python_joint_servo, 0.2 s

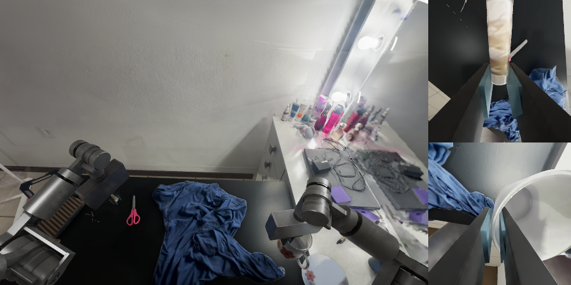R joints 124 -86 35 95 37 -111 -126, 309 -241 134, -7 3 -100, 15 -99 -4, 7. L joints -116 -89 118 -80 -13 102 -88, 459 354 120, 1 -1 -100, 86 -51 1, 16. Torso joints 145. Base. Camera 78 -1 821, 69 -2 -72, -1 -100 1
right.servo_j([2.172, -1.500, 0.612, 1.665, 0.637, -1.937, -2.200])
right.gripper.move(0.007)
left.servo_j([-2.028, -1.549, 2.065, -1.396, -0.235, 1.778, -1.530])
left.gripper.move(0.016)
torso.move(0.145)
base.move(0.000, 0.000, 0.000)

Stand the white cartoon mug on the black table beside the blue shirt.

right.servo_j([2.255, -1.543, 0.532, 1.478, 0.689, -1.813, -2.210])
right.gripper.move(0.000)
left.gripper.move(0.000)
